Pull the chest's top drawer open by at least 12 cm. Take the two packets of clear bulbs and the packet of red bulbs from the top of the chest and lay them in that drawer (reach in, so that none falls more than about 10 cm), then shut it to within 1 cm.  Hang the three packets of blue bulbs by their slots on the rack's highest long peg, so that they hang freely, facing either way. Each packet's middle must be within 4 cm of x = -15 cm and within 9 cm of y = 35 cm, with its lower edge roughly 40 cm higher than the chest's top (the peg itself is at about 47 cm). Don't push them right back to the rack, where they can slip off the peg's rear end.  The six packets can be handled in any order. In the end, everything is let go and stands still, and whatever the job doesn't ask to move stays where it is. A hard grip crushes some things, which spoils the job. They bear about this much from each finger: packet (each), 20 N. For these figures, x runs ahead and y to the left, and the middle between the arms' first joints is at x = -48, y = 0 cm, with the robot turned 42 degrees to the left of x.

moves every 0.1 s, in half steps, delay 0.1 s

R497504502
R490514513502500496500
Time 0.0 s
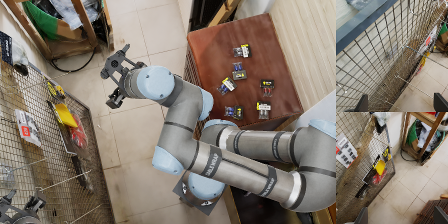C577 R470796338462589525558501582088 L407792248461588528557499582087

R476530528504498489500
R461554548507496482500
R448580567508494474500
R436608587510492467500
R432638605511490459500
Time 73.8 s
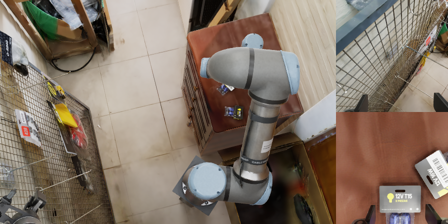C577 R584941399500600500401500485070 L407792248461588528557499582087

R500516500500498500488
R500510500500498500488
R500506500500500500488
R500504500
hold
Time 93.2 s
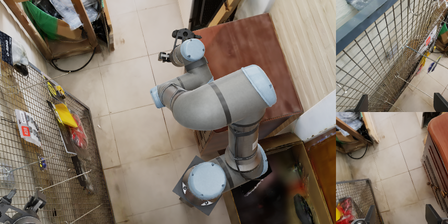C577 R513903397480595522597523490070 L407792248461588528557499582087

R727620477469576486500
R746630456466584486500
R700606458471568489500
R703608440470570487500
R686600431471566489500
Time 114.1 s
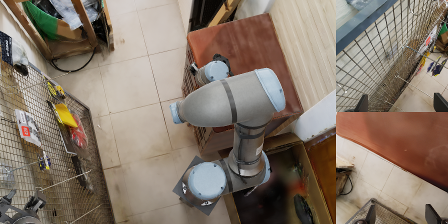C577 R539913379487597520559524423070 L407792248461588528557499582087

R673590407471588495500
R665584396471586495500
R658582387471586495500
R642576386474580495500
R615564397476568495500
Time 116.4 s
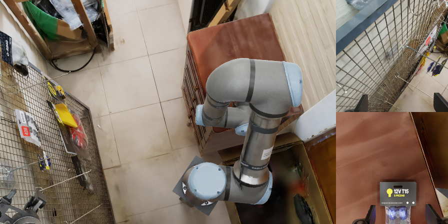C577 R579936353500600500491500400070 L407792248461588528557499582087

R502546503
R501538502
R501530502
R501524502
R501516502501502502488
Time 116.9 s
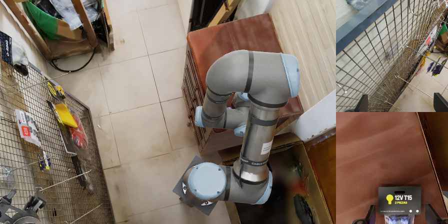C577 R579942354500600500491500400070 L407792248461588528557499582087

R501510502501502502488
R501504502501502502488
hold
hold
hold
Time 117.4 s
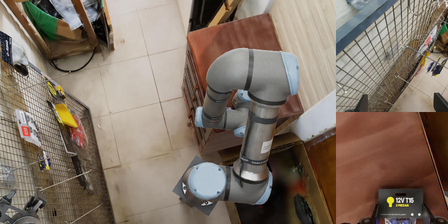C577 R579944353500600500491500400058 L407792248461588528557499582087

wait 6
R500490500
R500478500
R485454494
R470432487
R472442486
R477456490
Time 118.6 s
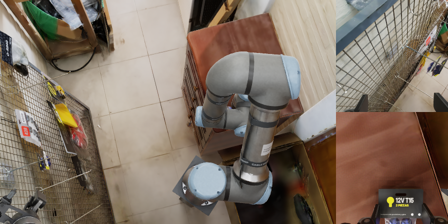C577 R578939353500600501490500400058 L407792248461588528557499582087

R487474493
R492486496
R496494498
R499498498
hold
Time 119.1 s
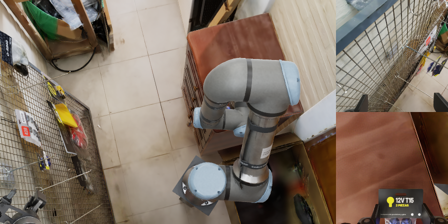C577 R576935352500600500490500400058 L407792248461588528557499582087

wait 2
R495498504500496500500
R483492518502488499500
R464480538503474500500
R438466560507456502500
R406452585511438501500
R371434604515420503500
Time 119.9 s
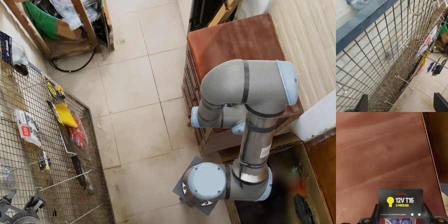C577 R572933356500600501500501400058 L407792248461588528557499582087

R334418615518402504500
R298400617521386504500
R334418589516410505500
R305404581518400504500
R275388569521388504500
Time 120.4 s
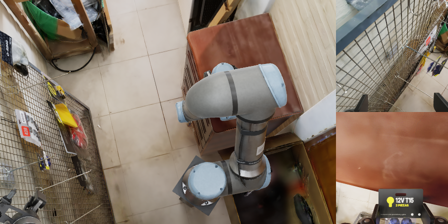C577 R548921372495599509547510412058 L407792248461588528557499582087

R315408551516408505500
R278388539521392504500
R245368516525380506500
R291390506519402505500
R259368481523386507500
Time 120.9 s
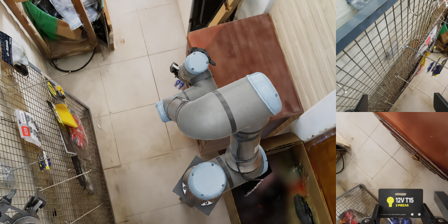C577 R516905379487598514585519451058 L407792248461588528557499582087

R322402478518416507500
R287376452523396507500
R258352418527380509500
R302376425523400507500
R282354390527384509500
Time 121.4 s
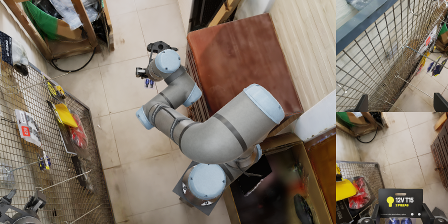C577 R484887374475596515597525504058 L407792248461588528557499582087

R342390412520414507500
R324368375526398511500
R317346340530384513500
R353372363524404512500
R353356331528392514500
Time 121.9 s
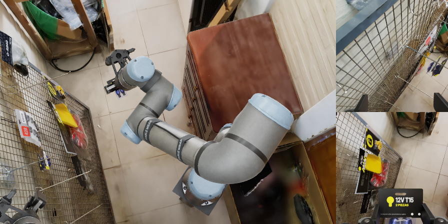C577 R456867357464593510578524557058 L407792248461588528557499582087

R364346307531388517500
R397376342524410515500
R405366321526404518500
R423364310527402519500
R434358296529396521500
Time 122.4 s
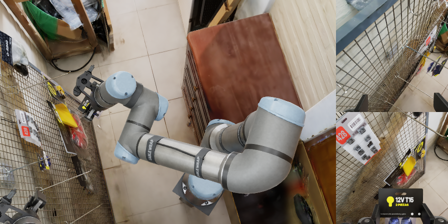C577 R437847332454589501536518591058 L407792248461588528557499582087

R454388338522418519500
R468392343521422517500
R482402355519428518500
R489408364518432517500
R497420381515442516500
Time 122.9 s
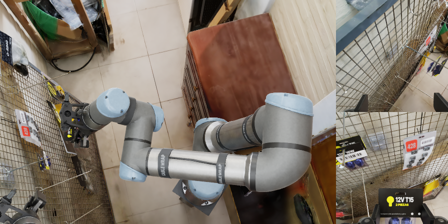C577 R430830306448584489491507599058 L407792248461588528557499582087

R499438410511456511500
R501458442507472510500
R500474464504484505500
R499486483502492503500
R498492491
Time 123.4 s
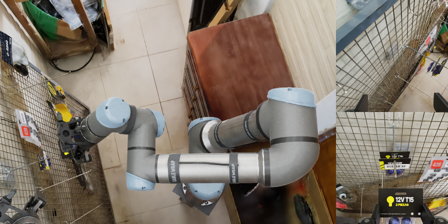C577 R430821294446582482470501595058 L407792248461588528557499582087

R499496496
R499496498
hold
hold
hold
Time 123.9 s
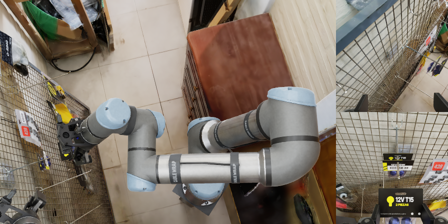C577 R430821293446582482469500595058 L407792248461588528557499582087

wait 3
R489506496
R478508494
R467512490
R462514486
R459514486
R465512487
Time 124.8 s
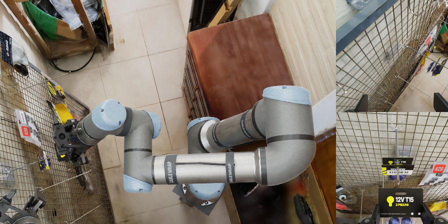C577 R427822292446582482469500595058 L407792248461588528557499582087

R473514491
R481514492
R486516495
R492518496
R493520498498500504500
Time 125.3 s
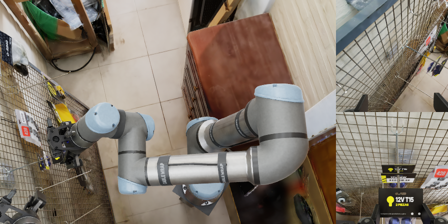C577 R423823291445582482469500595058 L407792248461588528557499582087

R495522496496500508500
R493522498494500515500
R493520498493500520500
R492520496491500527500
R490518497489500531500
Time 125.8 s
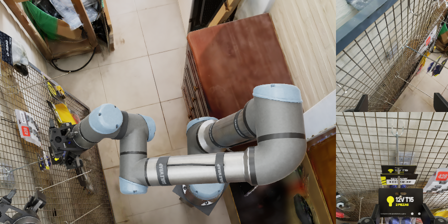C577 R421826290441578480469500595058 L407792248461588528557499582087

R493514498491500527500
R492512496491500527500
R492510496491500527500
R495510496493500523500
R493508498491500522500
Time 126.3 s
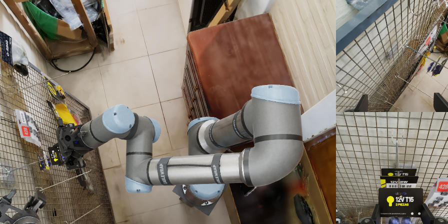C577 R420828290430567477469500595058 L407792248461588528557499582087

R493508498493500520500
R492508496493500520500
R495506496495500516500
R495506496493500518500
R495506496494500515500
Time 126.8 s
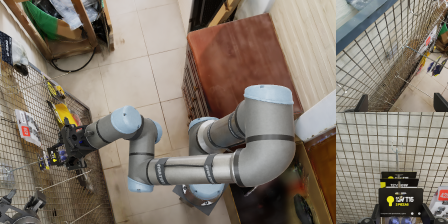C577 R418829289423558475468500595058 L407792248461588528557499582087

R495506496492500516500
R493506498493500518500
R494504499493500518500
R496504498495500514500
R496504498494500515500
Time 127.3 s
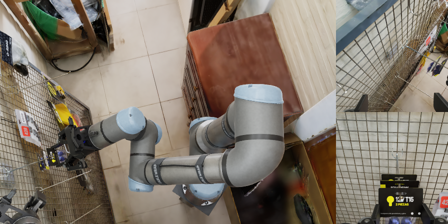C577 R417829289418550473468500595058 L407792248461588528557499582087

R496504498494500515500
R496504498493500518500
R496504498492500519500
R496504498493500520500
R496504498493500520500
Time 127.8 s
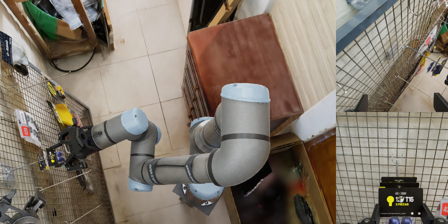C577 R416829288414542471468500595058 L407792248461588528557499582087

R498504497495500516500
R499504498496500511500
R500504500496500505500
hold
hold
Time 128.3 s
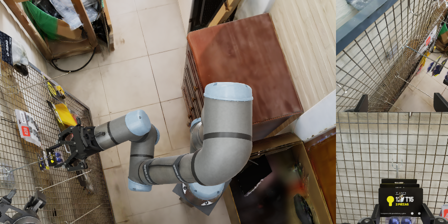C577 R415829288411534470468500595058 L407792248461588528557499582087

hold
hold
hold
hold
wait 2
R500500500501500502512
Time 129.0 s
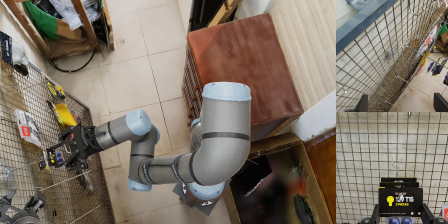C577 R415830288411534470468501595058 L407792248461588528557499582087

R500498500501500502512
R500498500501500502512
R499500498500500500512
R499500498
hold
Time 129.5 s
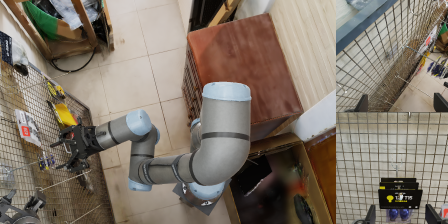C577 R415830288411534470468500595070 L407792248461588528557499582087

hold
hold
hold
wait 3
R522474509504500492500
R544450514506500485500
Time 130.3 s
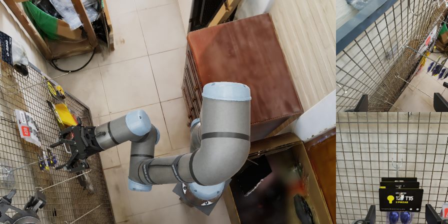C577 R415830288411534470468501595070 L407792248461588528557499582087

R564428521509500478500
R578414526511500474500
R564430521509500478500
R549452515506500485500
R530472510503500490500
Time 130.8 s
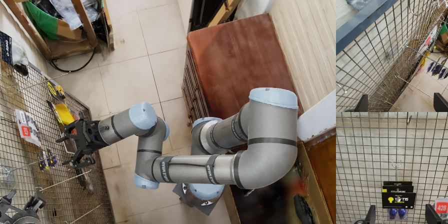C577 R423820291415544472469500595070 L407792248461588528557499582087

R516486505
R507494502
R504498502
hold
hold
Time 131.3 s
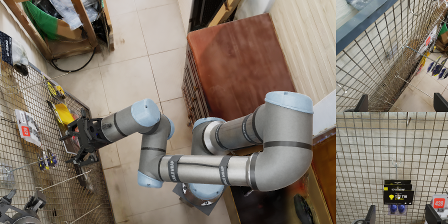C577 R426817292416547472469500595070 L407792248461588528557499582087

hold
hold
hold
hold
hold
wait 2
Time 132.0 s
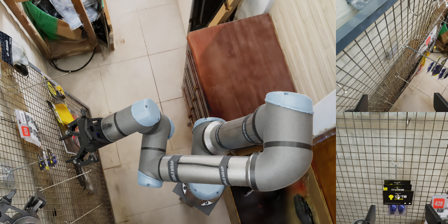C577 R426817292416547472469500595070 L407792248461588528557499582087

hold
hold
hold
hold
hold
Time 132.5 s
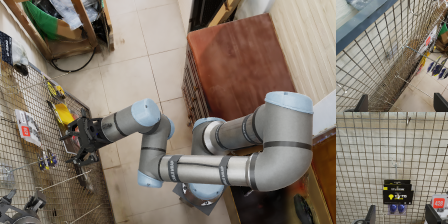C577 R426817292416547472469500595070 L407792248461588528557499582087

hold
hold
hold
hold
hold
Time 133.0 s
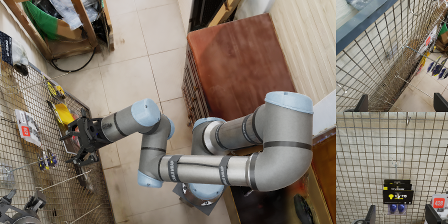C577 R426818292416547472469500595070 L407792248461588528557499582087

done
